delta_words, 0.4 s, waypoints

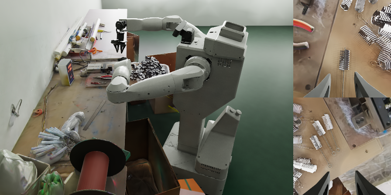R -219 870 1933, -9 98 -19, -90 0 44, 36. L -186 958 1679, -16 81 56, 96 0 27, 34. Camera 1021, 0 56 83, 100 0 0

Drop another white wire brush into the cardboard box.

R left 1 up 4 near 2 tipnear 1 close 1 L left 5 down 33 away 16 cw 2 close 1
